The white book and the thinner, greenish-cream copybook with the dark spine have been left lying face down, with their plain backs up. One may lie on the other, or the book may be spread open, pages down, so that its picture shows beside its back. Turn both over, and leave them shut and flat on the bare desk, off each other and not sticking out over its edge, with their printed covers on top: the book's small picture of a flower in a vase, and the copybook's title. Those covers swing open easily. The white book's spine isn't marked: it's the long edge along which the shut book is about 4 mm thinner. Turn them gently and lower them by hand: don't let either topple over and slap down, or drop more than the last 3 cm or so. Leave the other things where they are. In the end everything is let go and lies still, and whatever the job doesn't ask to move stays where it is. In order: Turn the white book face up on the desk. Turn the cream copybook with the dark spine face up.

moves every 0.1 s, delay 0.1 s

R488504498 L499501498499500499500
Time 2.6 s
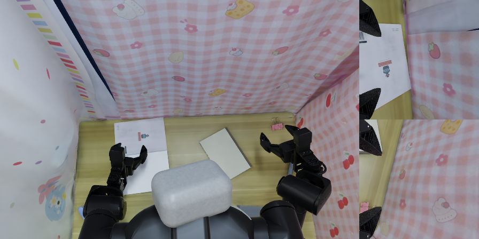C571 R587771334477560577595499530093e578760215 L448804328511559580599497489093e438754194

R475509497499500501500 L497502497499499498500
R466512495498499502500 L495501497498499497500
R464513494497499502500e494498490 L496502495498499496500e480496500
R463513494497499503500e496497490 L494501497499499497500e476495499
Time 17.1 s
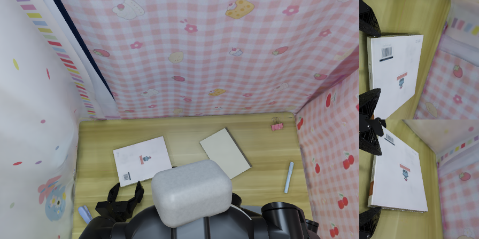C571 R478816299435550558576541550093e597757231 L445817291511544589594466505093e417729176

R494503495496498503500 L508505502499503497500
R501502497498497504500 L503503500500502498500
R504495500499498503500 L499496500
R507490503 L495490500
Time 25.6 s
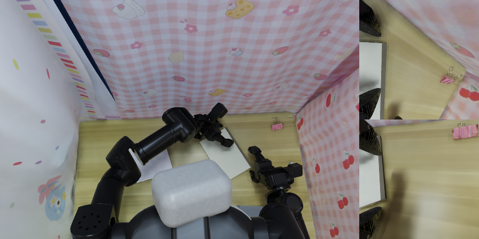C571 R574823313480586547511550414093e597744199 L556824342568573508543470415093e454742288

R499503500 L500504499
R499503499 L501502499
R500503499 L500502498
R500503499 L499502498
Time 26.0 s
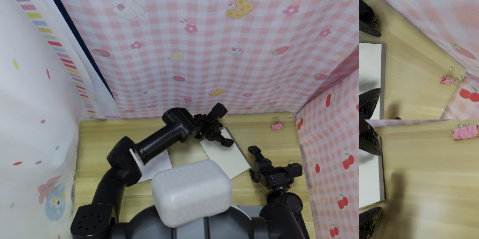C571 R574823313480586548511550414093e597744199 L556824342568573508543470415093e455742288

R499503499 L499502498
R500504499 L499502498
R500504499 L499502498
R500503498 L499502498
R500503498 L499502498
R500503498 L499502498
R500503498 L499502498
R501501498 L499500498
R501498497 L500498498500499501500
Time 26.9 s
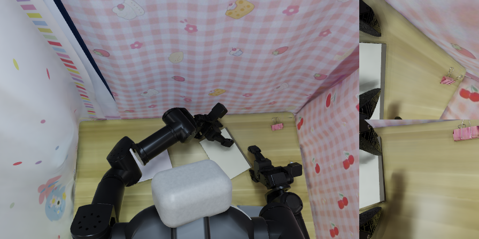C571 R574823314480586548511550414093e597745199 L556824342568573508543470415093e455742288

R499499500 L502498496
R497499506 L504498494
R496498508 L506498493
R496497508 L508498493
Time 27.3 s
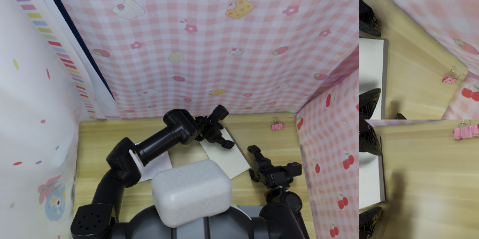C571 R574823314480586547511549414093e597745200 L557825340567574509544470415093e454743287

R497498505 L507498495
R497497505 L507498495e499497503
R497496505 L506497494e498496505
R497495505 L505497494
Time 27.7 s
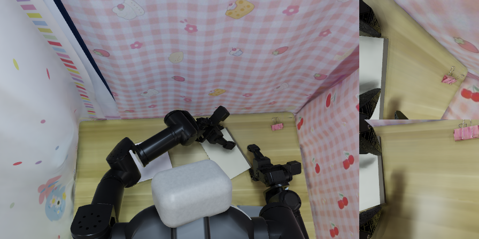C571 R573823315481587546511548413093e597746201 L557825340566574511546471416093e454743287

R497492504 L506494494
R497489504 L506491494
R497484505 L507484495
R497480505 L508479497
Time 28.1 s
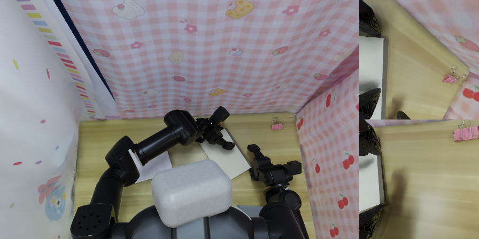C571 R573822314481587545511548413093e597746201 L556824339565575510546472416093e453742288

R497485505 L509483497500501497500
R497492505 L508490497500501497500
R497495504 L508494495e499497503
R497495504 L508494495
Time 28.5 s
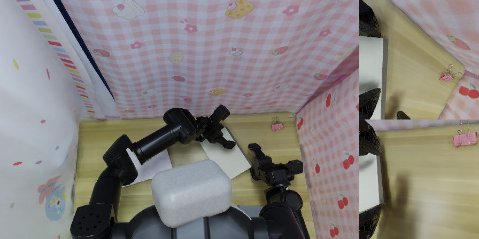C571 R573819315481587546511548413093e597745200 L557821339566575511545472415093e452742289

R497495504 L507495495
R497495505 L507495496
R497495505 L507495496
R497495505 L508495496
R495483508502495501500 L502484499495497504500
